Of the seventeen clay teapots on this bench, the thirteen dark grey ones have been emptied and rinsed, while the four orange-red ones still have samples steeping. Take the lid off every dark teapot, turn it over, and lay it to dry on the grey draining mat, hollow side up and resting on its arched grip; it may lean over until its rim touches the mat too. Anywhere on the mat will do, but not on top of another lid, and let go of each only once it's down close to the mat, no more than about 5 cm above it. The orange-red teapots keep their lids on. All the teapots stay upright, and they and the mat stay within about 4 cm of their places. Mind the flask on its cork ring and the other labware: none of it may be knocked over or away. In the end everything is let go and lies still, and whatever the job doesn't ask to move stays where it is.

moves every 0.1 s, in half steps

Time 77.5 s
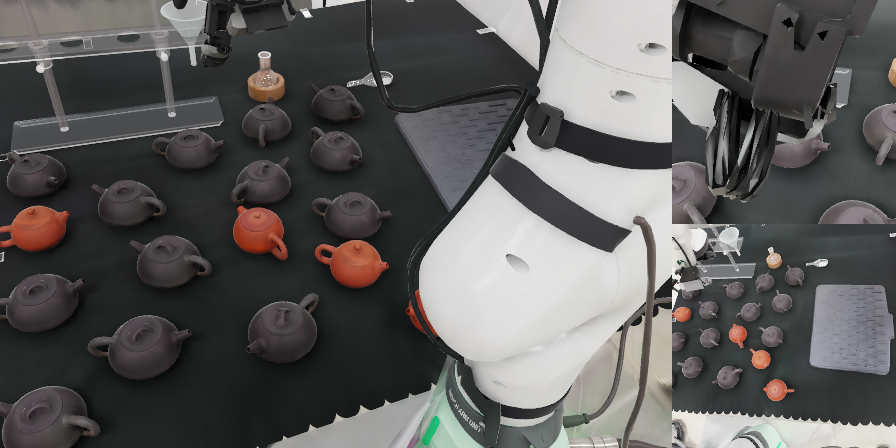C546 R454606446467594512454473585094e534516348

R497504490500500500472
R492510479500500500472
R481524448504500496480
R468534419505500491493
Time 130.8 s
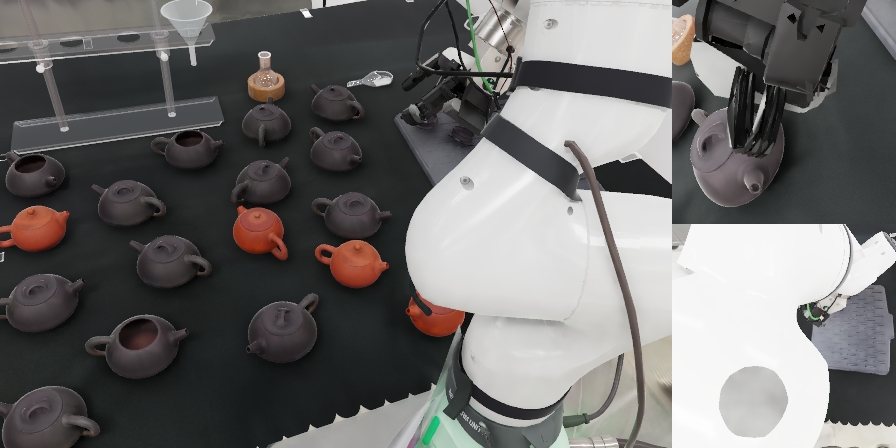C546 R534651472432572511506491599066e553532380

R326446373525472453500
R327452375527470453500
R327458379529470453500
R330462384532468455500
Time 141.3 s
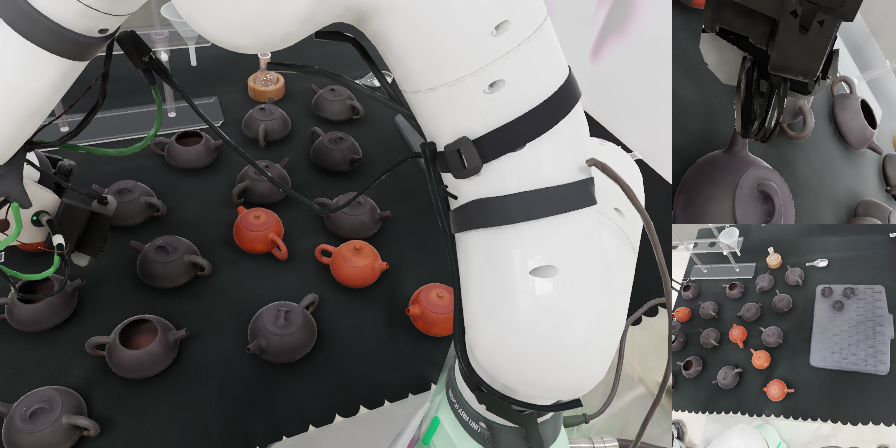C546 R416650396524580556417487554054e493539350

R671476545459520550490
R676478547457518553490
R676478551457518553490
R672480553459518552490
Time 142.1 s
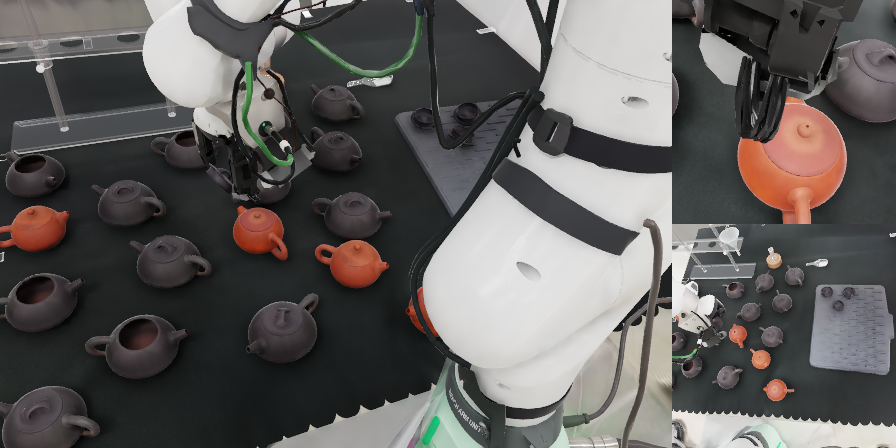C546 R466648417488598513435482574054e533516344

R633494563470518543490
R629496567470518543490
R632500575470518543490
R635502581470518543490
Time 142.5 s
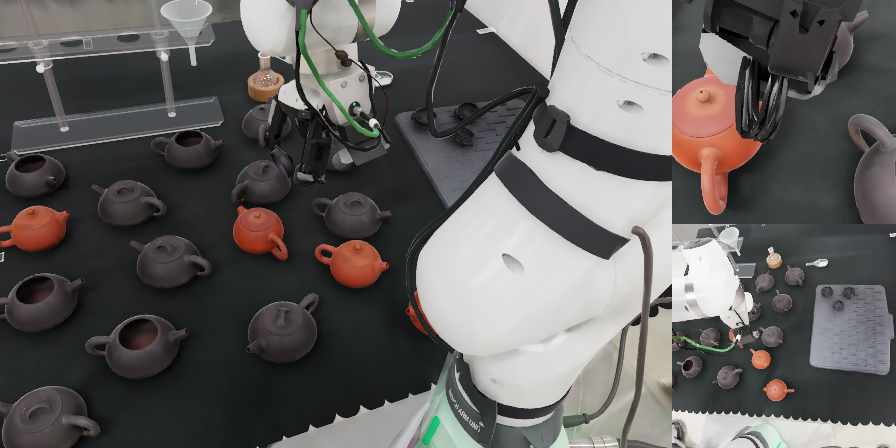C546 R489647427469595499444483581054e539515346

R643510586468518541490
R648520594464518542490
R649528606462518542490
R652536615460518542490
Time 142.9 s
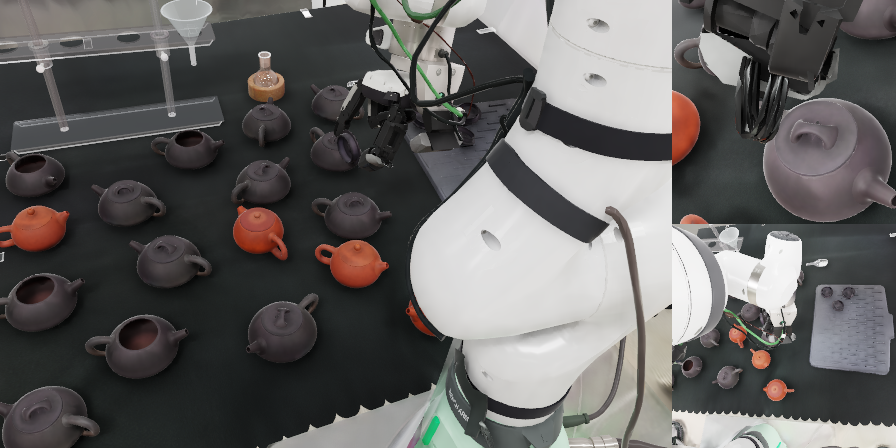C546 R514648437450585486453486587054e544518357

R651548620462518540490
R649556622462516540490
R638564617466516538490
R630570614467514535490
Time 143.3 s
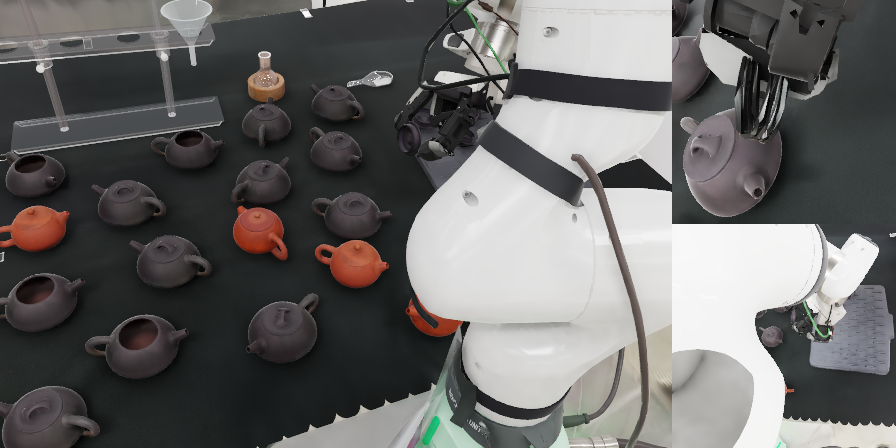C546 R539654449434572476461495592054e551531380

R609576604475512529490
R594580593480508522490
R562578576489506515490
R536572561495504511490
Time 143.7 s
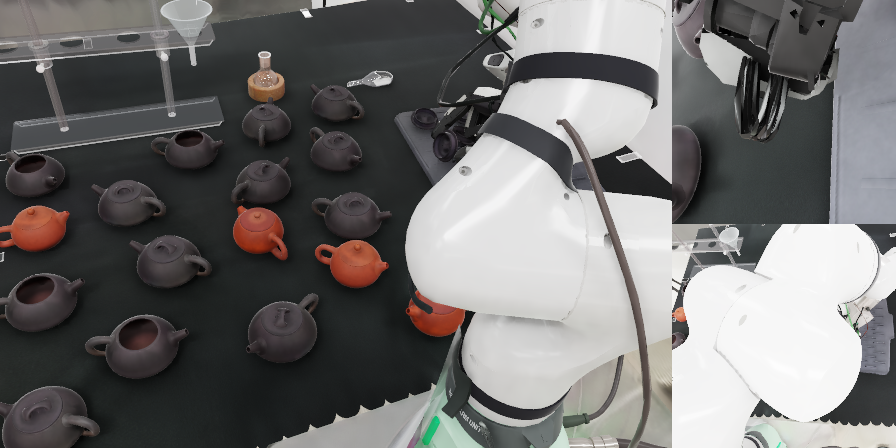C546 R556666459428563472465500594054e560550396

R511558545497504508490
R495546535499504508490
R489530529499504508490
R486520525501504508490
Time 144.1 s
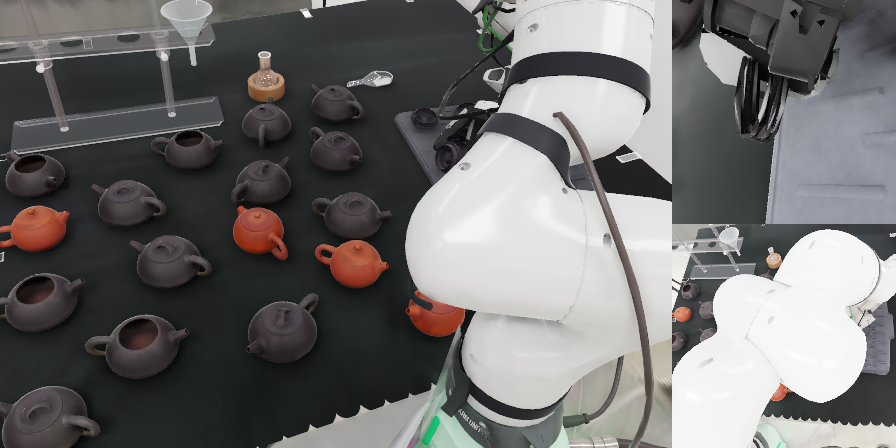C546 R558673461428563471464501593054e561557400

R488510523501506508490
R490504521501506508490
R490500519501506506490
R490500519501506506490
R490500517501506506490
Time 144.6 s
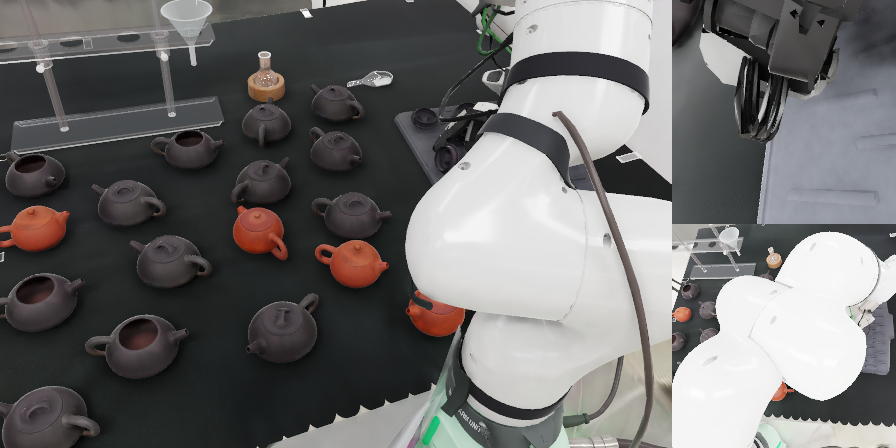C546 R558674462428562471463501593054e561559401

R490500517501506506490
R491500515501506506490
R495502511498504504490
R497504506
